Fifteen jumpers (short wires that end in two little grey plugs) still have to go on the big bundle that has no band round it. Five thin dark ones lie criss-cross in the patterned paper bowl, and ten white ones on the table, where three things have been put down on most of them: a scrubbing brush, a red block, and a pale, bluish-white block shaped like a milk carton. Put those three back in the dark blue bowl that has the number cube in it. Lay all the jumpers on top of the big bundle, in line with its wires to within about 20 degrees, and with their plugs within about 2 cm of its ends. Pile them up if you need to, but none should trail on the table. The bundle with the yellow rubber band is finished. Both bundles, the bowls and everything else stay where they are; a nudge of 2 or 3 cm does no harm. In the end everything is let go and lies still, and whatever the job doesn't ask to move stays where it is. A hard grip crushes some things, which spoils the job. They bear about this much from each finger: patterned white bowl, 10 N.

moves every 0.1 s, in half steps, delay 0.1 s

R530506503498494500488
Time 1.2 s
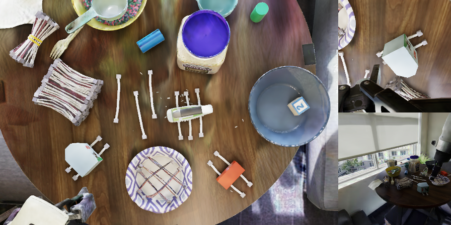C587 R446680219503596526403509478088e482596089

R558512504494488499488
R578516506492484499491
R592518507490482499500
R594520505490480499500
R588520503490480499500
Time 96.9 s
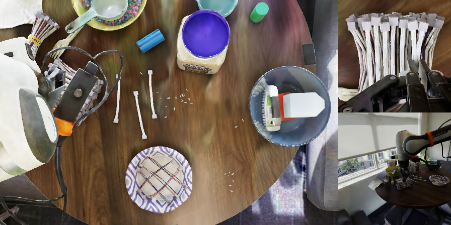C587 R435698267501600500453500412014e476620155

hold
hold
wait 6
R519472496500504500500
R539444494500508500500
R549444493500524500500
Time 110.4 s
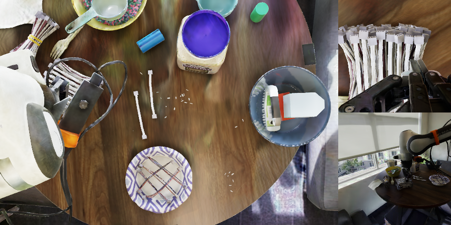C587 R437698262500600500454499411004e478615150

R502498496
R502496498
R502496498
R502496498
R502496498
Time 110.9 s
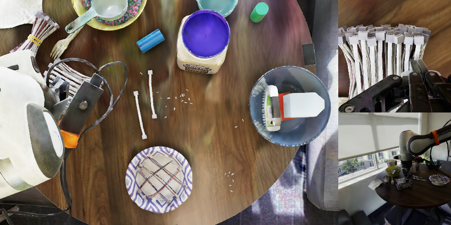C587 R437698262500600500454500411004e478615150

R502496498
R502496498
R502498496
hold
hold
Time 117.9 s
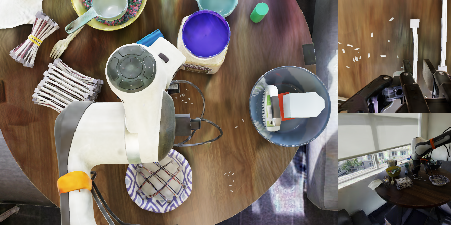C587 R485710272500600499400500491020e488619154

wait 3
R500504500
R500508502500498500500
R500510502
R500514502
R500518502
R500522502
R500524502
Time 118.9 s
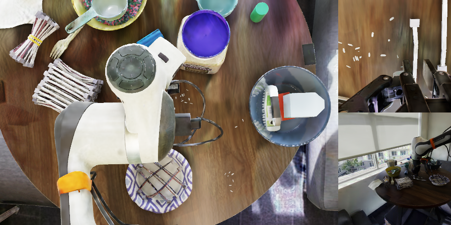C587 R485710272500600499400500490020e488619154

R500524502
R500524504
R500524504
R500524504
R500500500
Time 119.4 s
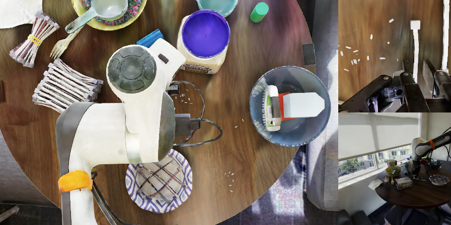C587 R485712271500600499400500490020e488619154

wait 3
R500502500500500500492
R500504500500500500492
R500504500500500500483
R500504500500500500488
R500504500500500500491
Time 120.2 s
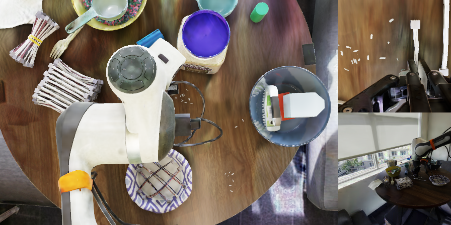C587 R485712271500600499400500490006e488619154

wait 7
R500468500
R500432500
R500398500
R500372496
R501398492
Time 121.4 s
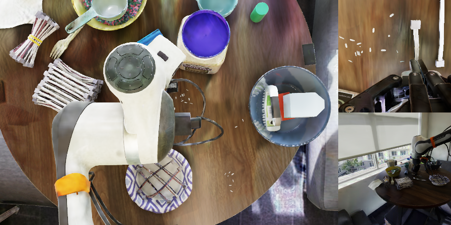C587 R485705272500600501400500490004e488618153

R499434492
R499472492
R499492492494500501497
R499498494494500501497
R499496494
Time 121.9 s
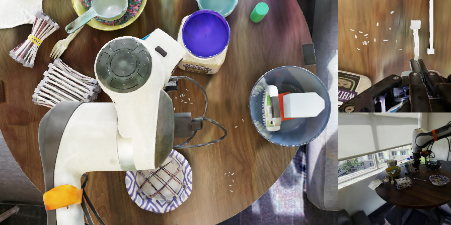C587 R485695272500600501400500490004e488616151

R498496498
R498496502
R500498504
R500500504
hold
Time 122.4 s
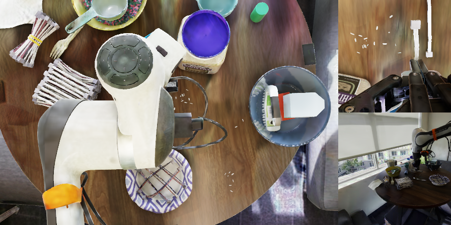C587 R485695271499600499400499490004e488616152

hold
hold
hold
hold
R480496504500484500497
R459494510500468500497
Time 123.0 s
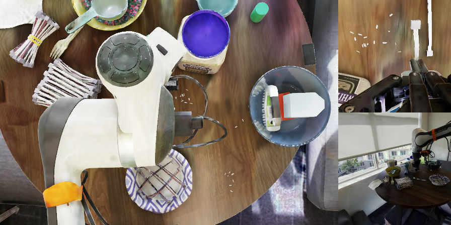C587 R485695272499600499400499490004e488617152

R440492514500456498497
R434492520500452498497
R436494522500448496497
R437494524503448494497
R439496524503446492497
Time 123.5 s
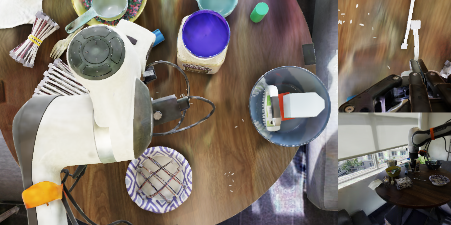C587 R474693273497600499406497466004e487618154

R439496524503446492497
R439496526503446492497
R439494526503446494497
R439494528503446494497
R439494528503446494497
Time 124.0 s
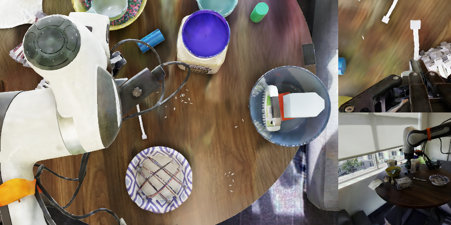C587 R462692276497600499423497437004e483622158

R437498530503446492497
R437500530503450492497
R453502526503462492497
R463514525505476494497
R474522522505486494497
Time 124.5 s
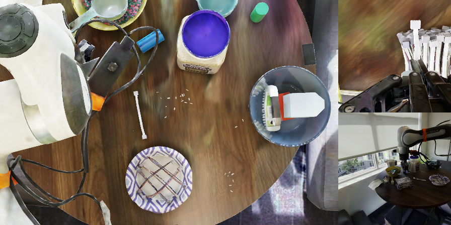C587 R450691279498600498447497415004e479629163

R480526518503492494497
R480524516505494494497
R480520516505494492497
R483518514505496492497
R482516516505496492497
